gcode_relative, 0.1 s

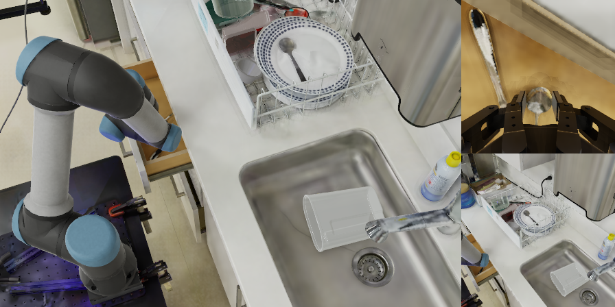R 258 448 -128, 20 10 -97, -47 88 0, 33. Camera 132 -587 1419, 17 47 -86, 94 -34 0

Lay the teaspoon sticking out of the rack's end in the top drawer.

G91 G1 X0.0 Y0.0 Z-1.2 A0.0 B0.0 C0.0 S0.0
